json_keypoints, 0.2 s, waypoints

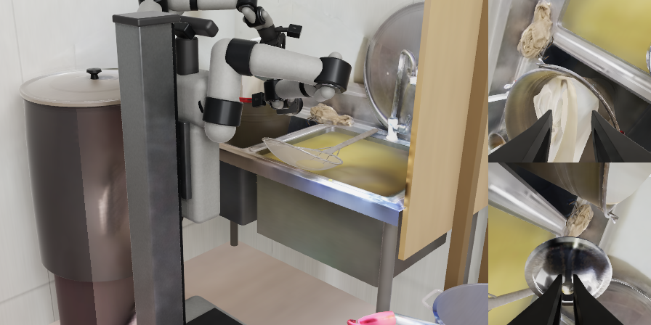R 422 9 433, 78 42 -46, 32 37 87, 9. L 465 101 560, 52 -7 -85, -79 -42 -45, 33. Camera -1024 -1238 954, 66 67 -36, 71 -70 0
{"right": {"points": [327.4, -41.0, 488.0, 417.0, 3.6, 420.1, 426.3, 14.4, 445.7]}, "left": {"points": [403.3, 109.0, 662.3, 444.4, 89.5, 548.1, 486.5, 111.8, 571.9]}}

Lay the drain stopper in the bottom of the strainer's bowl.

{"right": {"points": [330.5, -48.8, 482.9, 425.9, -2.2, 426.0, 431.3, 4.5, 444.1]}, "left": {"points": [403.1, 90.6, 650.0, 439.4, 68.7, 534.6, 482.6, 92.8, 556.2]}}
